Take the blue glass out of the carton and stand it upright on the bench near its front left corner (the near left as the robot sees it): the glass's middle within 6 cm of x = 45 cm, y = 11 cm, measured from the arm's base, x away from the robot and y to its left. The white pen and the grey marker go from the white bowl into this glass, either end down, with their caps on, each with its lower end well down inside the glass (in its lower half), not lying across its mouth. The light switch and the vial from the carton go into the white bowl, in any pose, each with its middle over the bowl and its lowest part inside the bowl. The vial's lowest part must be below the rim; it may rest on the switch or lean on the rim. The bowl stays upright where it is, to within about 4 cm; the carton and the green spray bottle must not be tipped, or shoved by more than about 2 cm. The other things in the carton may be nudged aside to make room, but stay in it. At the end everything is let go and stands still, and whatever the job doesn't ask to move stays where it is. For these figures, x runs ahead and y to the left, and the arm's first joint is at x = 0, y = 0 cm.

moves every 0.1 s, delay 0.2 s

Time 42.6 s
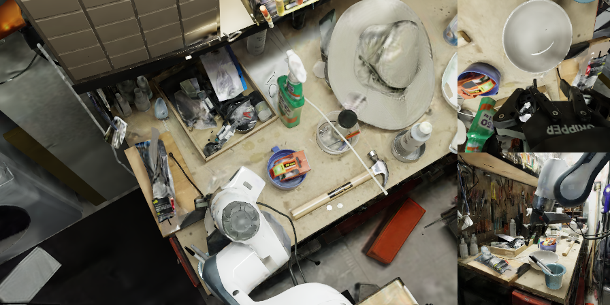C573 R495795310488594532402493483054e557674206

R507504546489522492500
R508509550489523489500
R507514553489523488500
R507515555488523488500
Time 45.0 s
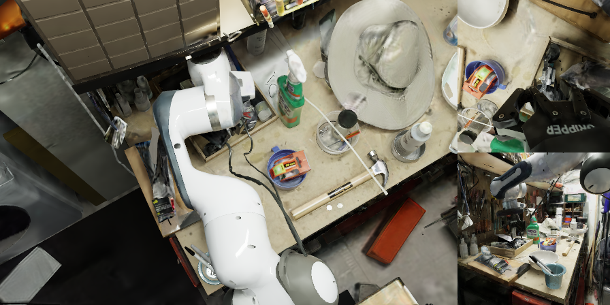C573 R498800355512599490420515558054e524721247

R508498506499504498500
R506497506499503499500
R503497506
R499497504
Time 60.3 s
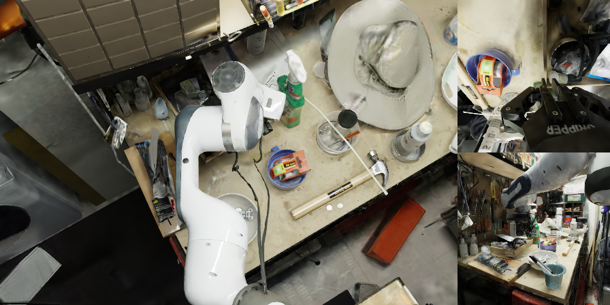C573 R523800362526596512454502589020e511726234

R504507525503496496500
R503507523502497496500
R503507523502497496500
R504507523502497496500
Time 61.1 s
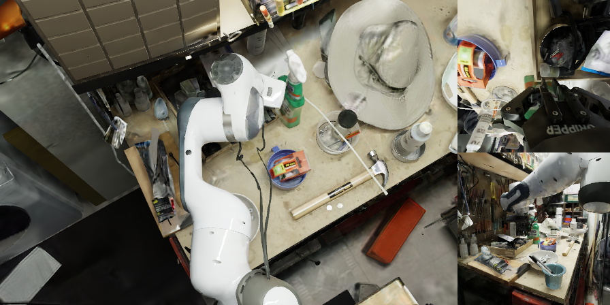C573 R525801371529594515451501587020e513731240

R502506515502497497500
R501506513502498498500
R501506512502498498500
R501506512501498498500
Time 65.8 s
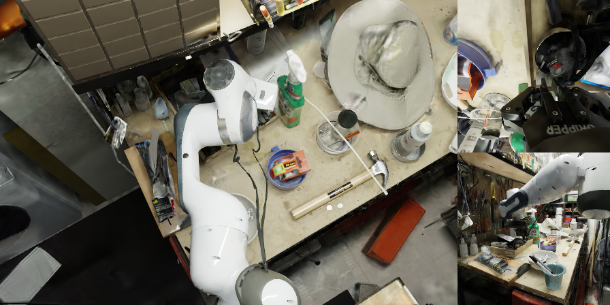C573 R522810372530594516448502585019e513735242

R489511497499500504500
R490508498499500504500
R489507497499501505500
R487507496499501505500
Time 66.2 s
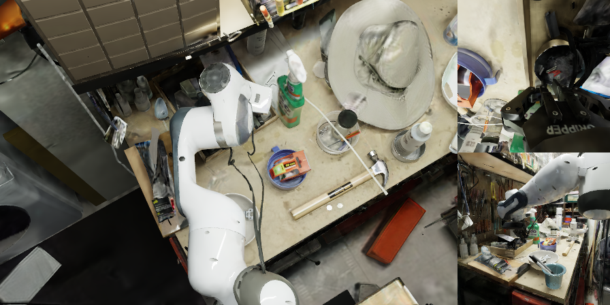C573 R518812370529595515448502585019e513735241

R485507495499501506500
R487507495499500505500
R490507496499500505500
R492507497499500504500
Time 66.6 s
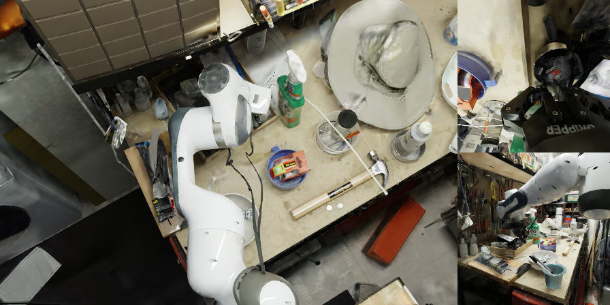C573 R516812370527595515448501585019e513735241

R493507498499500504500
R494507498499500504500
R494507498499500504500
R494507498499500503500
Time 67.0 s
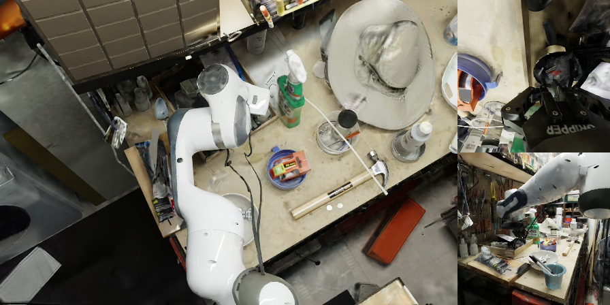C573 R516812369527595515448501585019e512734240

R495507499
R496507499
R496507499
R496507499
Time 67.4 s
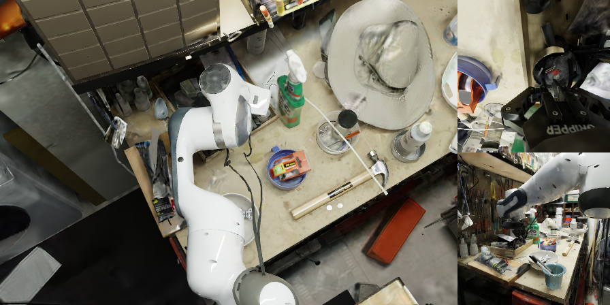C573 R515812369525596515448500586019e512734240

R494510497498499502500
R491513495497499503500
R487513493497499504500
R483513491497499505500
R481513489496499505500
R480514487496499505500
R480514487496499504500
R482514487496500504500
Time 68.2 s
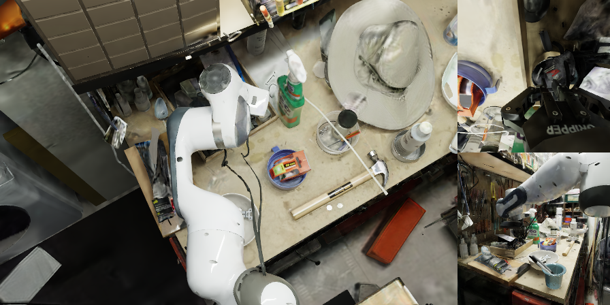C573 R512812368522597514448499586019e512733240

R484514488496500503500
R485514488496500503500
R486514488497500503500
R486514488497500503500
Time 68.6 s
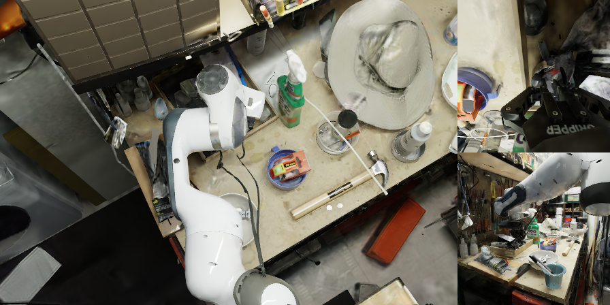C573 R509812366519597513448499585019e512732239

R488514489497501502500
R491514491497501502500
R493514492497501501500
R495514493497501501500
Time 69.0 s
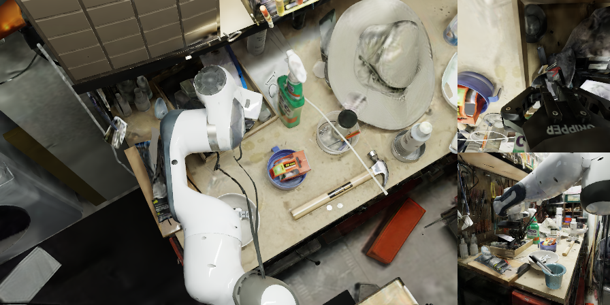C573 R506812365518598512447499585019e512732239

R495514494
R495514494
R495514494
R495514494
R495514494
R498502495498501500500
R501490497499501499500
R506482501500501497500
R512473506503501494500
R524473513507501487500
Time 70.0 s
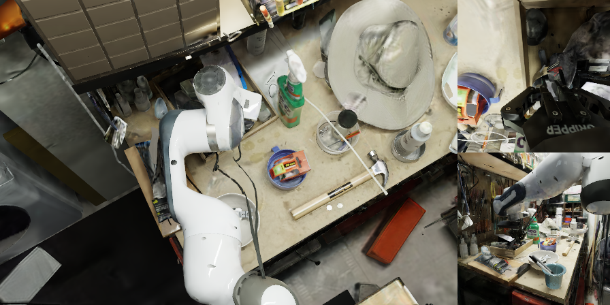C573 R505812364517598511447500585019e512731238

R532477518510501481500
R539484521513501476500
R543490526516501473500
R541494527516500473500
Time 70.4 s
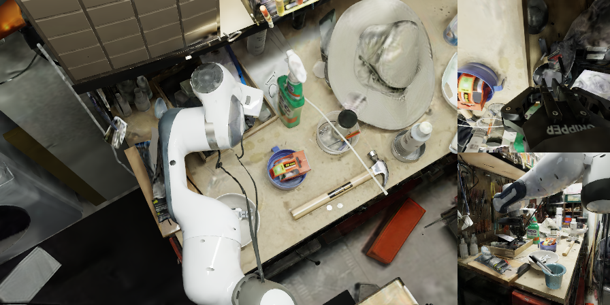C573 R510806366524596515448500585019e511731237

R538495527516500474500
R533497524514499478500
R529497522512499481500
R524498519509499485500
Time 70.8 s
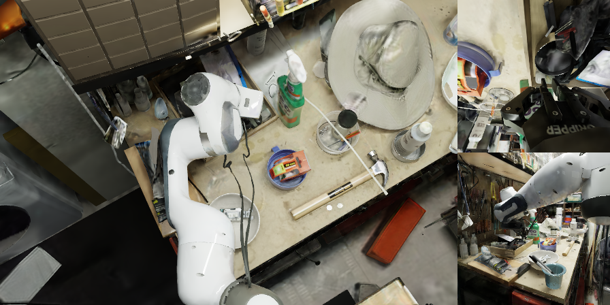C573 R520806371542587524449501586019e508738236

R520499517508499488500
R514500515507499490500
R510502513506499492500
R507506510504499494500e501508504
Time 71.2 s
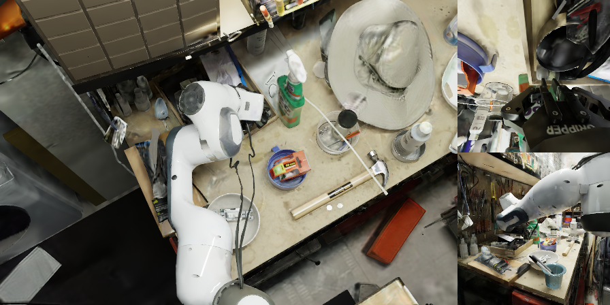C573 R525808374551581529448501586019e507744236

R506510509504499494500e502507504
R504513508503499496500
R502515506
R497517503499500503500
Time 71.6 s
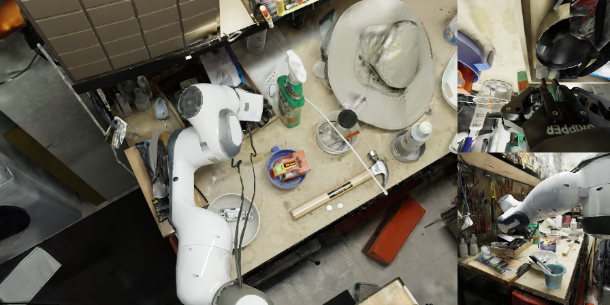C573 R527808375553578532448501586019e507745236

R493519500496500507500
R490520498494500511500
R486521496491500515500
R482522494488499520500
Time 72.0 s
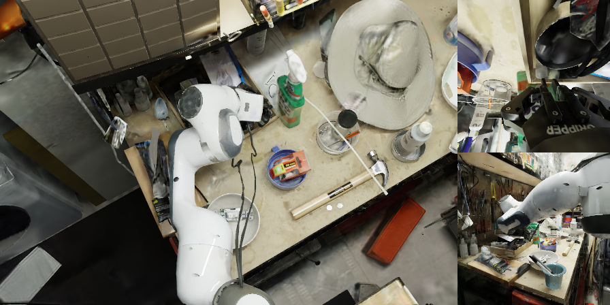C573 R527809376553579532449500586019e508744236

R478523491485498524500
R475524489483498526500
R472525488482498527500
R470525487484498524500
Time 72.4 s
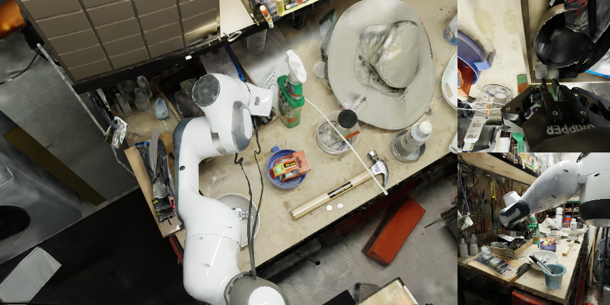C573 R526809375541587526449499586019e511738239

R471526487486498521500
R471527487488498516500
R474526489491498512500
R478525491493498507500
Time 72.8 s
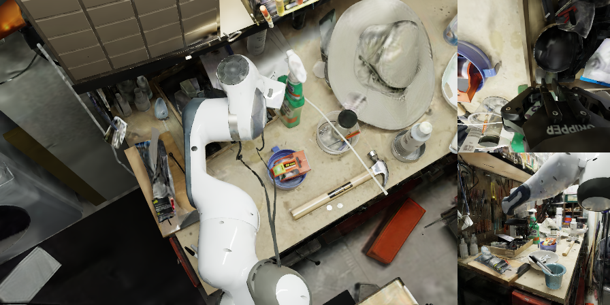C573 R521809372520597514450498586019e516729244

R481524493496498504500
R484523493497498501500
R487520494
R489513496
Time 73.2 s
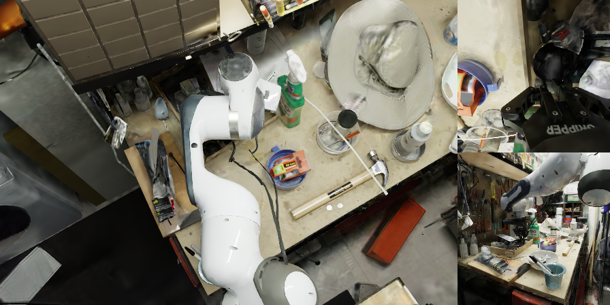C573 R513811368511599508449499586019e518727244

R485513493
R487513494e491514496
R491513495e492514498
R498500498
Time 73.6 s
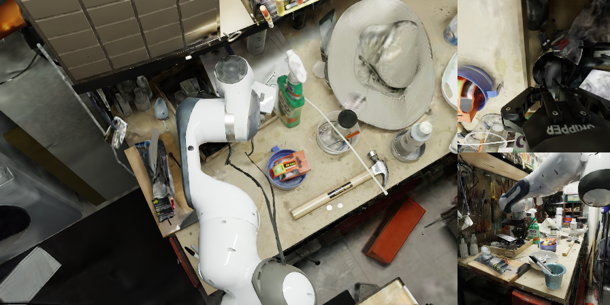C573 R510812366511599508448499585019e517727243

R504487501
R508482503500506497526
R510477506501510497526
R509481507502517498523
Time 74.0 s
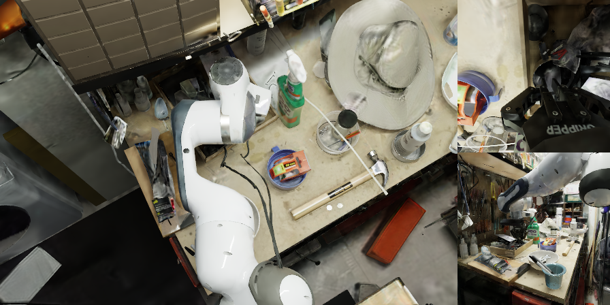C573 R508811364510599506448500585021e516727242

R508486507503522498513
R507491506503526498500
R507494506503527498500
R507496507504528498500
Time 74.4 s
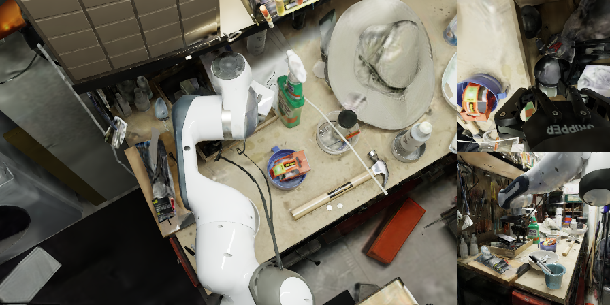C573 R510807364511599505462499593046e516727242

R508497509504528497500
R509498509504528497500
R509499510504528496500
R510499510504528496500
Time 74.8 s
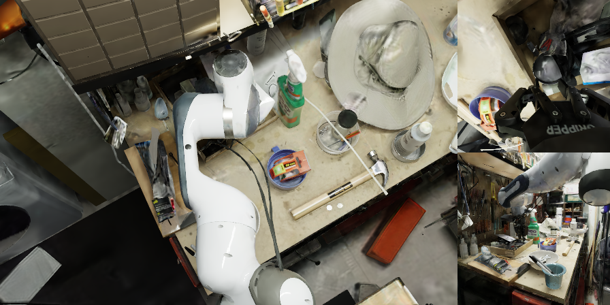C573 R511806364511599504489498599046e517727242

R510499511503528496500
R510499511503528496500
R510499512503528497500e502521512
R510499512504528497500e502521511
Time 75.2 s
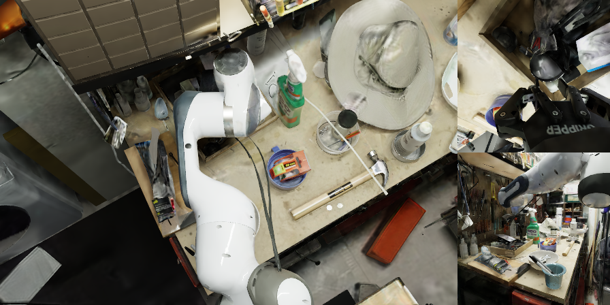C573 R512806363512599502518496598046e516728243

R511500512504528496500
R510501511504527495500
R509501510503527495500
R509500511503527496500
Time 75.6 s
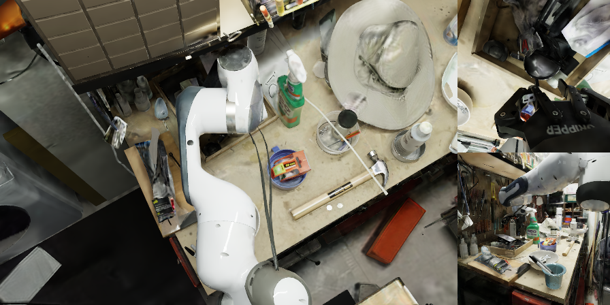C573 R514806364512599500545494589046e517730244

R510499511503528496500
R510499511504527497500
R510499511504527497500
R509499510503522497500
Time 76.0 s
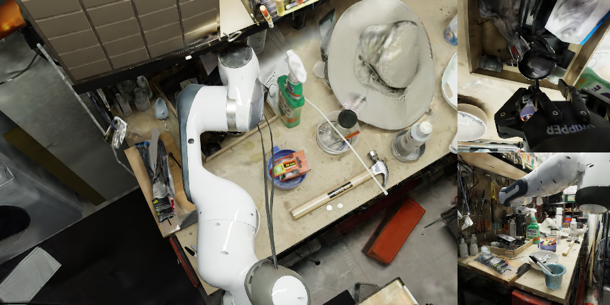C573 R515806364513599499567493574046e517732245

R508499510502518496500
R506499510502511496500
R505499511502506496500
R505499510502503496500
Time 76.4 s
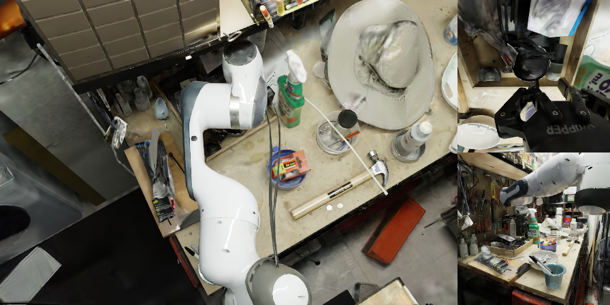C573 R517806364512599497582492557046e518732246

R504499510501502497500
R505499510501501497500
R505499510501501497500
R504500509501500497500
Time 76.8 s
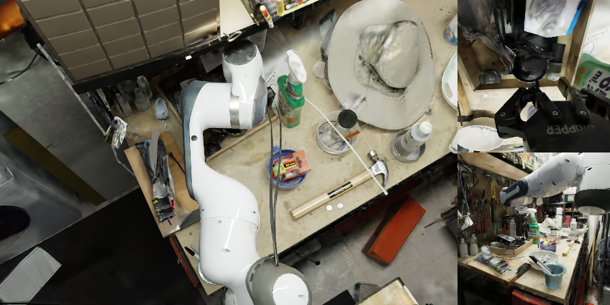C573 R517806364512599497583491554046e518733247

R502501507
R500500504
R499499502
R499498500
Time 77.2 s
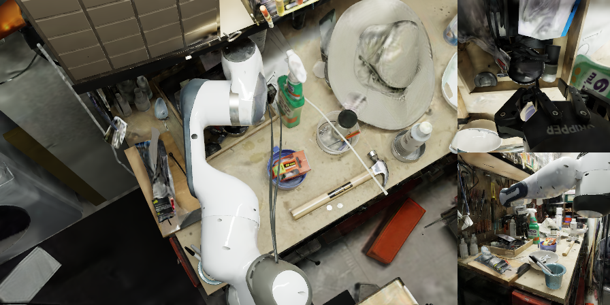C573 R518806366515599498583489554046e519735248

R500497499
R500497499
R500498499
hold
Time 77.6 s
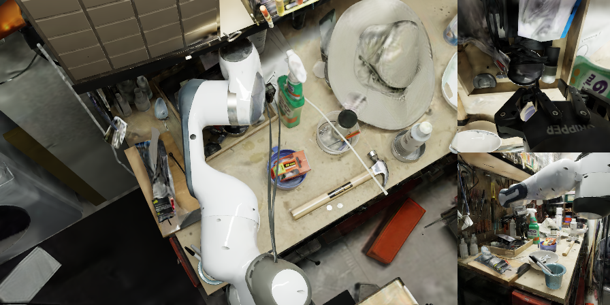C573 R518806367516599498583488554046e519735249

hold
hold
hold
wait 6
R499501498
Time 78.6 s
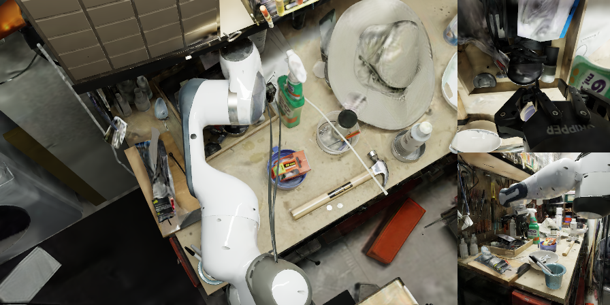C573 R518805367516599498583488554046e519735249

R499501499
hold
hold
hold
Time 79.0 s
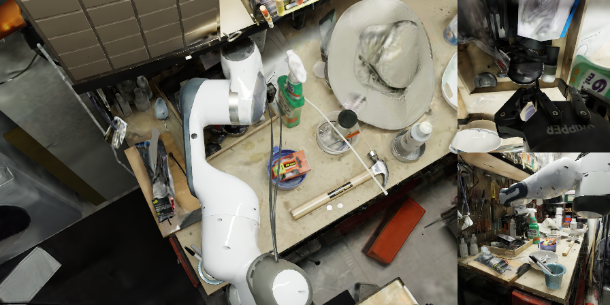C573 R518806366515599498584489554046e519735249

hold
R506504500503500496500
R511507500506499493500
R514509501508499491500
R516510501508499489500
R518510503507498489500
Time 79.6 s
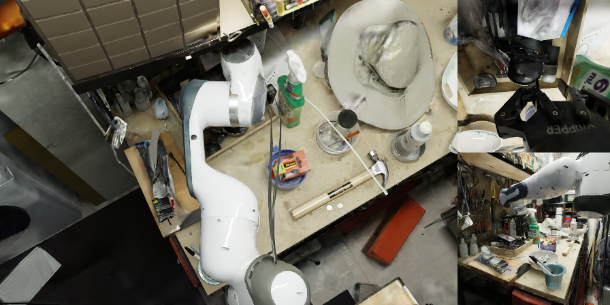C573 R518807366515599499584488553046e518735247

R519510505506498489500
R519509507505498491500
R518509508504498491500
R515505508503498492500
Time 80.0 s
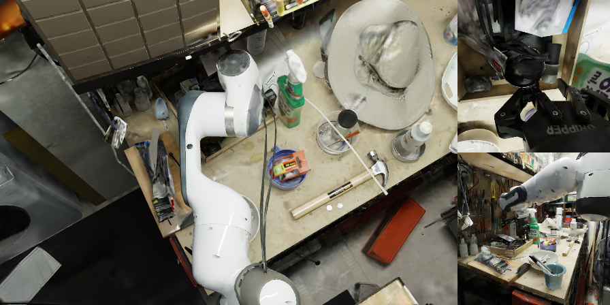C573 R520810365519598503583482552046e514736244

R512505508503498493500
R511507508503498494500
R511508508503498494500
R512511508503498494500
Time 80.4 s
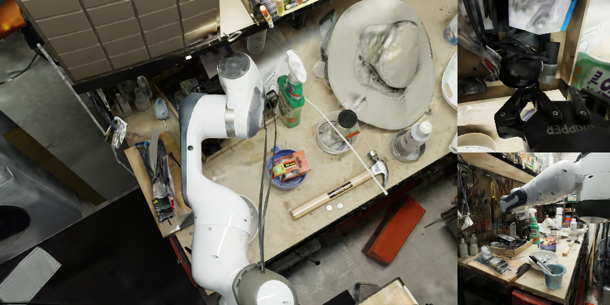C573 R521811366521598504583480552046e514737243

R512514508503498494500
R512515508503498494500
R512515507503498494500
R511515507502498494500
R511515507502498494500
R511515507502498494500
R511515507502498494500
R511515507502498494500
R511515507502498494500
R511515507502498494500
R511507507502498494500
R512500507502498494500
R512500507502498494500
R511500507502499494500
R511500507502499494500
R511500507502498494500
R511500507502498494500
R511500507502498494500
R509500507502499495500
R505501505502499496500
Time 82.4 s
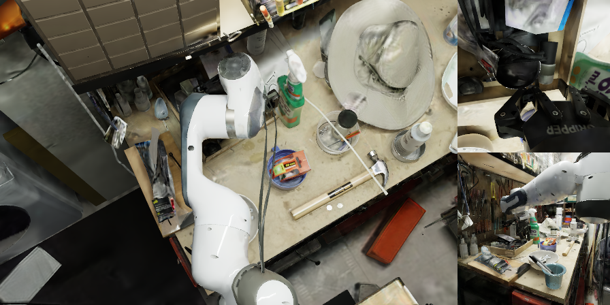C573 R523811366522597505583479552046e514738243

R502501504501499497500
R501501502
R500502502
R500502501
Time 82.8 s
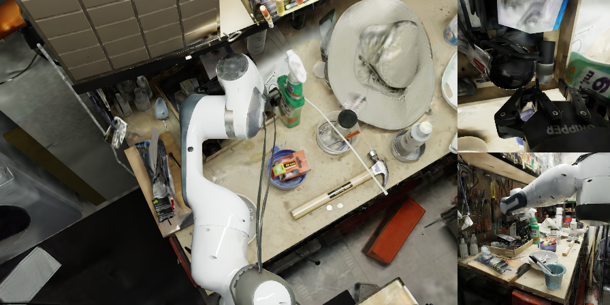C573 R524811367525597506581475553046e513739243

hold
hold
R499497500
R499497500
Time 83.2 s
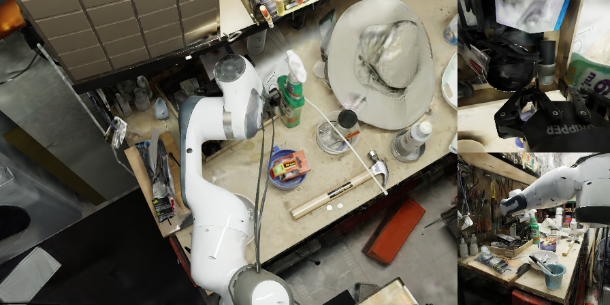C573 R525812368527596507580474553046e513740243

R499497500
R498500500
R498503500
R498506500
R497509500
R497512500
R497514500
R497513500
R498511501
R498510501
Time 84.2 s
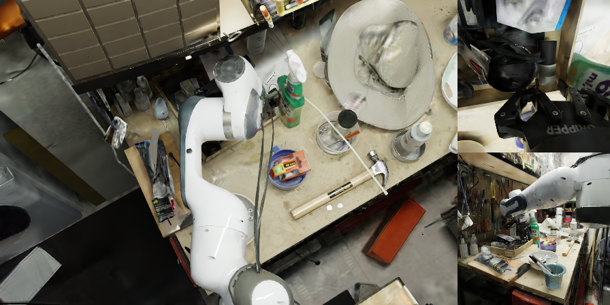C573 R524813367527596507580474554046e513741243

R498509501
R498508501
R498507501
R498506501501501502460
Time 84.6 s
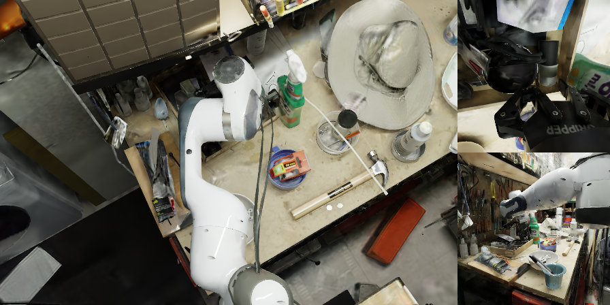C573 R524814367527596506580474554046e513741244

R499504501501501502460
R498503501501501502460
R498503500501501501462
R498503500501501501462
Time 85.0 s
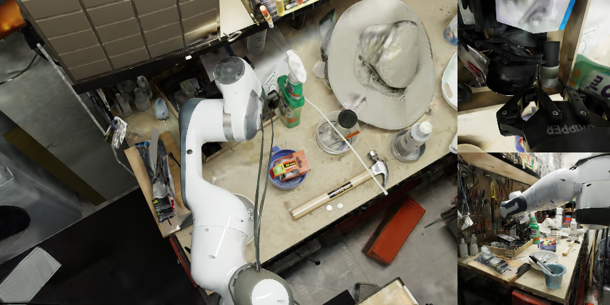C573 R524815368527596507580474554038e513741244

R498503500500501501462
R498503500
R498503500
R498502500
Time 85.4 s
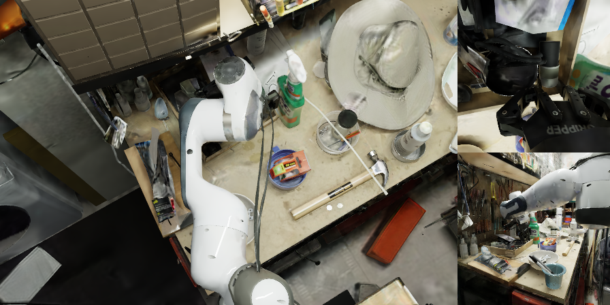C573 R524815368527596507581474553038e513741244

R498502500
R498502500
R498502500
R498502500
R498502500
R498502500
R498502500
R498502500
R498502500
R497492499
R496482498
R494470497
R493459496
R491453493
R491451489
R493462488
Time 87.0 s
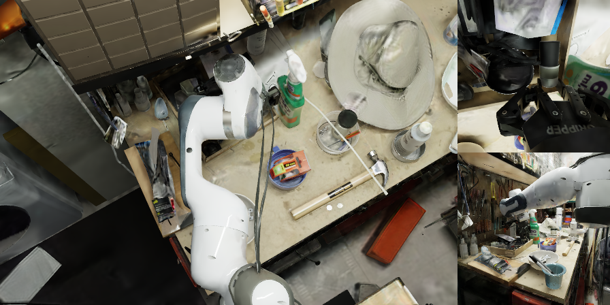C573 R524810369527596509581473553038e514740244

R496473488497500500490
R499483488497500499490
R500489488497500498490
R501491488496500498490
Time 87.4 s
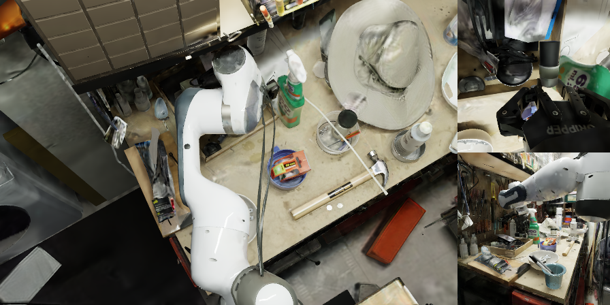C573 R522802370524597510581474552038e514736243

R501491488496500498490
R500491490497500499490
R499491494
R499493496
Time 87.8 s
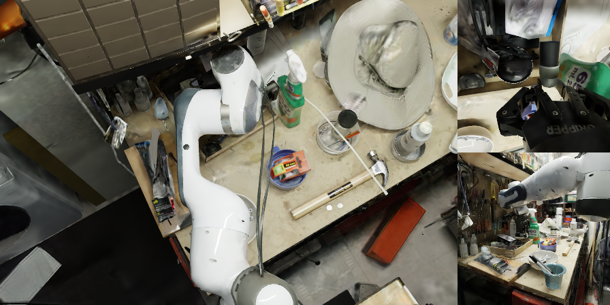C573 R522801368526596508581474553038e514736243

R500497498
hold
R501503500
R501503500
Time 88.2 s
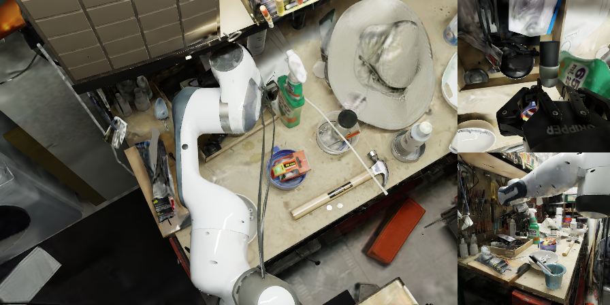C573 R522799367525596507581475553038e514734242

R501503500
R501503501
R501503501
R501503501
R501502501
R501502501
R500501502
hold
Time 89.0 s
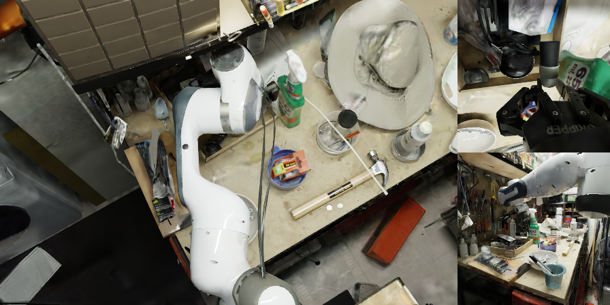C573 R522799366525597506581475553038e514734242

R496500491500496500490
R493498480499491501490
R489497467498486502490
R486493457498482504490
R487492457498483505490
R489492453497482506490
R492493451497481507490
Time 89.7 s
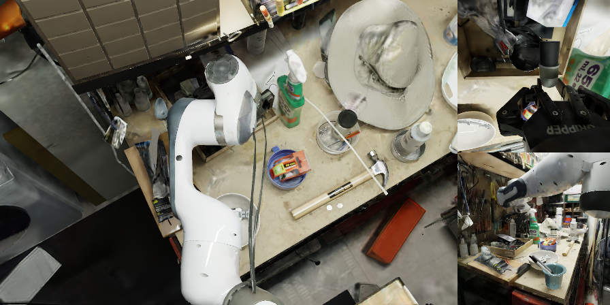C573 R519800359525597507574476563038e509732234

R495494454497482507490
R496496452497482508490
R497497450496481508490
R497498453497482508490
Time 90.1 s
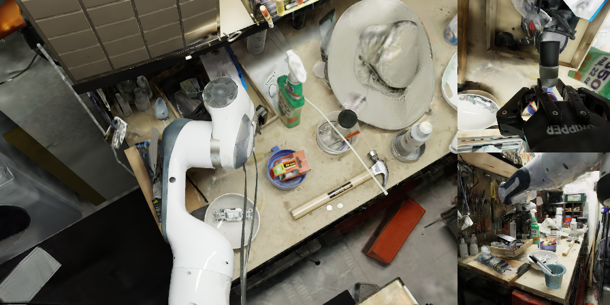C573 R516798346522597507563480575038e504727221

R497499452497482508490
R496499450497481508490
R496500454497482508490
R495500452497482508490
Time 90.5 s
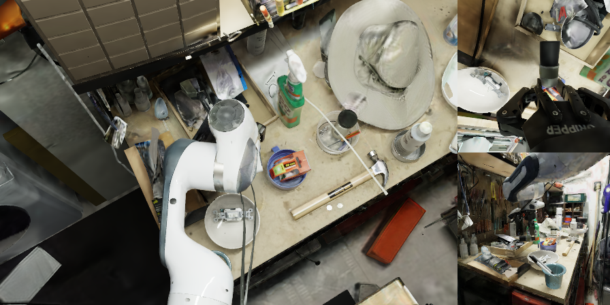C573 R515798333517598507550485585038e503722209

R495500451496481508490
R495500455497482508490
R494501453497482508490
R494501452497481509490
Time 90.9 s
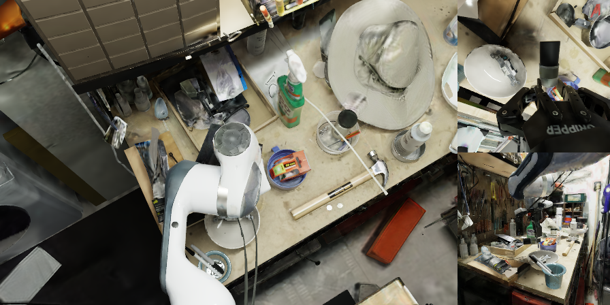C573 R514798320513599505535491593038e503717197

R494502455497482508490
R494503453497481508490
R493504453496481508490
R495504461497484508490
